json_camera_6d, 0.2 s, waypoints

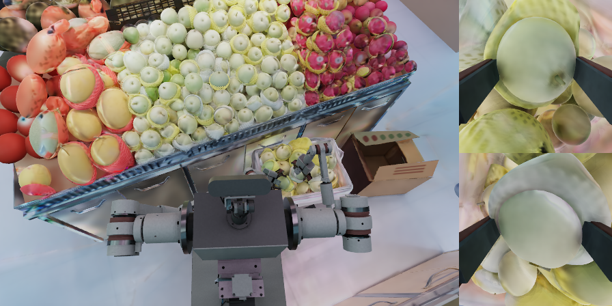R 392 122 1542, 3 43 90, -59 -72 36, 72. L 301 167 1550, 66 24 71, -43 90 9, 70. Camera 2222, -2 -46 -89
{"right": {"position": [0.392, 0.122, 1.542], "rotation": [-0.807, 0.544, -0.229, -0.590, -0.722, 0.363], "gripper": 0.072}, "left": {"position": [0.301, 0.167, 1.550], "rotation": [0.617, 0.366, -0.697, -0.429, 0.899, 0.093], "gripper": 0.070}}

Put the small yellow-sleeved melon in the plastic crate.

{"right": {"position": [0.392, 0.125, 1.547], "rotation": [-0.802, 0.551, -0.231, -0.596, -0.712, 0.372], "gripper": 0.050}, "left": {"position": [0.303, 0.168, 1.554], "rotation": [0.617, 0.366, -0.697, -0.427, 0.899, 0.093], "gripper": 0.050}}
